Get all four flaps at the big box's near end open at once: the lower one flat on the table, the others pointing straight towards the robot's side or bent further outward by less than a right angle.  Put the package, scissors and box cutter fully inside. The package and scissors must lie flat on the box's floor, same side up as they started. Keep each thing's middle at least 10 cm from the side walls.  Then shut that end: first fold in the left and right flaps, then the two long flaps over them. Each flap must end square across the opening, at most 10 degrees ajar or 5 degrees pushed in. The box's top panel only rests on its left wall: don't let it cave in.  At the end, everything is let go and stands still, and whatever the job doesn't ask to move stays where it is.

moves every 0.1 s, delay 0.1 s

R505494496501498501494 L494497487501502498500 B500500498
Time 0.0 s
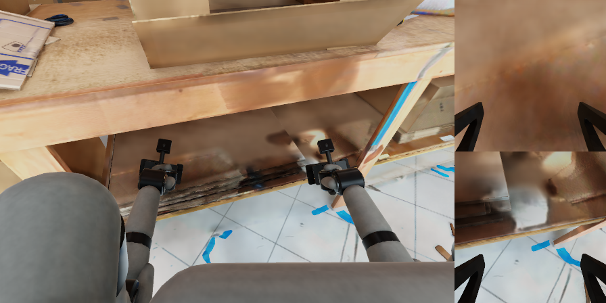C545 R590660379515567573597477502089e580605262 L445658380485566573597523499089e457605261

R509486492502497502494 L489493475502504496500
R512483489503496503500 L481494465501505495500
R510493490501498502500 L486501474499503497500
R508494490501497502494 L491498477499503497500
R508488490502496504494 L490492474501505495500
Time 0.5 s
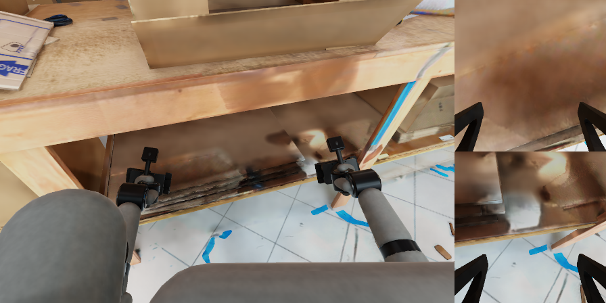C545 R593654377509564576597479507082e584605257 L439657369492566575598517495089e452606250

R513483489503496503500 L483490468501505495500
R510491492 L488499476499503498500
R505493492501497503493 L496498477500504496500
R507488490501496504493 L494490475502506494500
R514482489502496503500 L484488468502506495500
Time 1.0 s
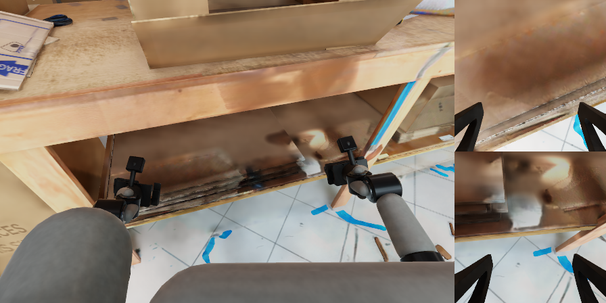C545 R597648372501563578598483513072e589604251 L434653357503565576599509489089e448606238

R508490493502497502500 L494497478499504497500
R505492492501497503494 L499494479500505497494
R507488490502496504494 L497486476502506495494
R513482490503496503500 L489484469502506496500
R511482491503495503493 L496487467501507495491
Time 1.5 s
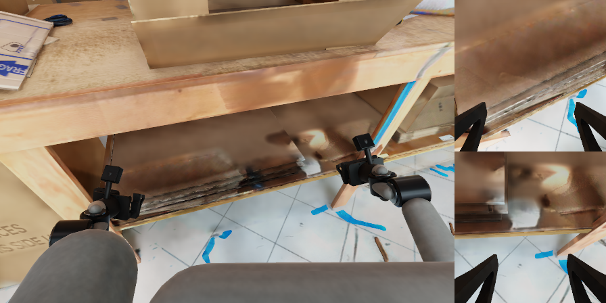C545 R602641368493560580597487518064e594603245 L427648344513563577598502482083e445603224

R508484490502495504493 L501483469502508494491
R509483491502496503500 L499480471502508495495
R509482492503496503493 L502478472502509495488
R507482493503495504493 L504474474503509495488
R508483492502495503500 L505473476503508496494
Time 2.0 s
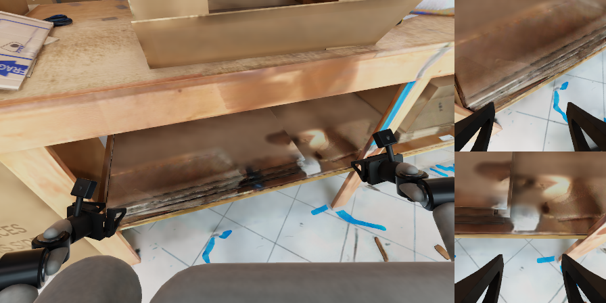C545 R608632364482556581596492526049e599600239 L425637327529558576595493469060e446598210

R508479493503495504493 L506465477502509497490e512497485
R509474493504494504492 L507457476502510498489e512498488
R510471494504494504488 L507450481501509500483
R508472494504494504492 L508450485501509501490
R506475496504495503488 L510455490500508502485
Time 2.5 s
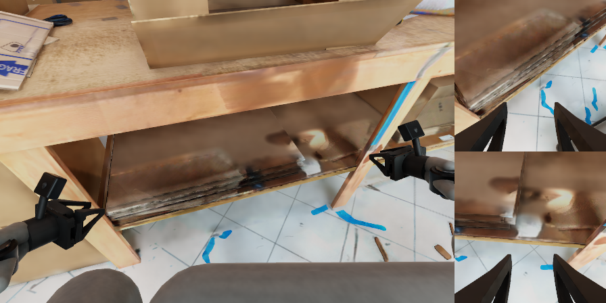C545 R612621361472551581594497535036e602598237 L426617317540556573590493456040e449596204

R505480497503496503492 L509462494500507503491e500502506
R504482497503496503500 L510464496500507503495e499503510
R504487499502498502500 L505474500501504502500
R504487499502498502492 L503475499501503502491
R505485498502497503492 L507470497500505502491
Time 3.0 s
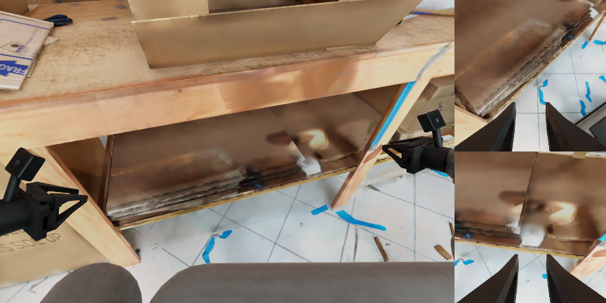C545 R614612360464546581591498541024e604596236 L428600314544557569586497449026e448595206

R509481497503497503500 L507461496501506504495
R505487499503498502500 L508475500501505503500
R500487499 L505481502500503502500
R497485497500499500500 L504479502
R497482496 L504472502499502501500
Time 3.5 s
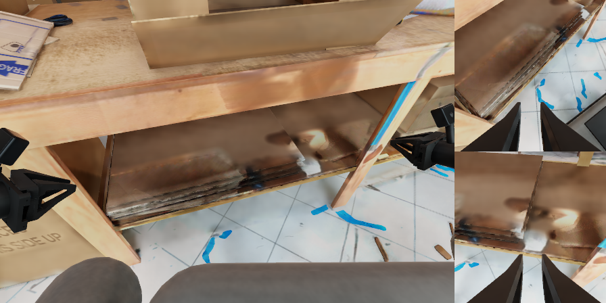C545 R616606358460543581590500544017e605595236 L429588312545559567583500445018e444593208

R495482496 L504472503
R495483496499499500500 L503473503499501501500e478483507
R495482496 L502473502e477480505
R495482497 L500474502498501502500
R495481497 L502476502
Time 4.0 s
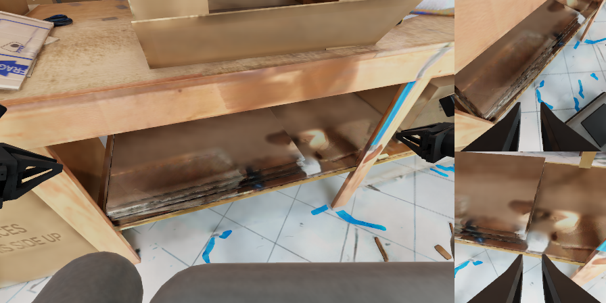C545 R614598357460544580589500545017e606593236 L429574312545561566583500444018e435587212

R495481497500498500500 L503474502499501501500
R495481496 L503473502
R495481496 L502473502499501501496e481476507
R494481497 L502473502e481473506
R495482497500499500500 L501475502498501502500
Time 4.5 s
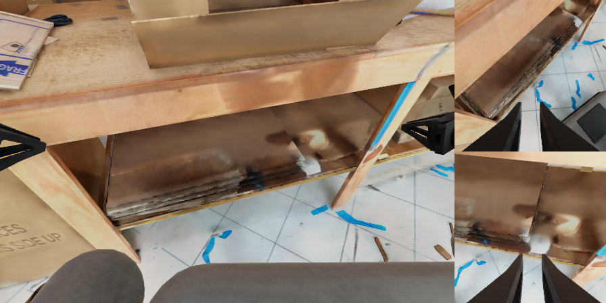C545 R612589355459545579589500546017e608592237 L429560313544562565583501444014e426578217

R495481496 L503477502497501501500
R494481496500499500496 L502474502
R494481496499498500500 L501475502499501502500
R495481497e508491503 L501474501
R495480497 L502474502499501501500
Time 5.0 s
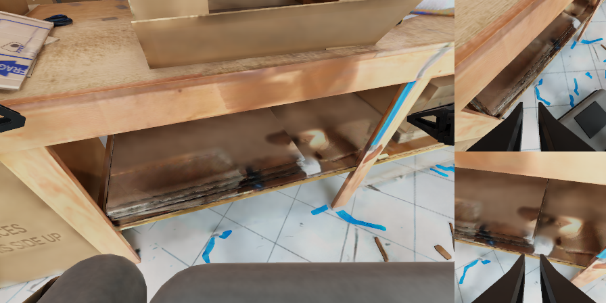C545 R610582353457546578588500548013e609590238 L429549313543564563582500443014e420568221

R495482497 L502475502498500501500
R496482497500500500500 L502475502
R496481496 L503475502498501501500
R496480496500499499500 L502476502
R494481496e502477494 L503479503497501501500
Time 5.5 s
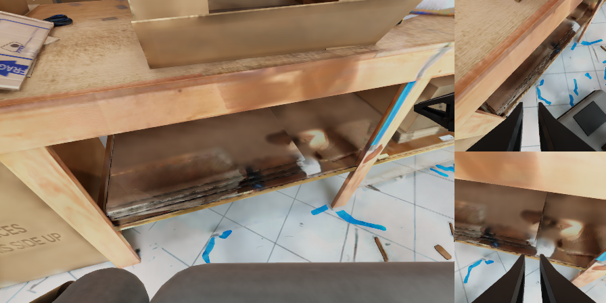C545 R608573352457546577587500549013e611586240 L429535313542565563583501444014e416558226

R494480496500498500500 L503478503496501501500
R496478496 L502469502
R497477496 L501468501498500501500
R496476496500500499500 L501468501498500501495
R497476496 L501467501497501501495
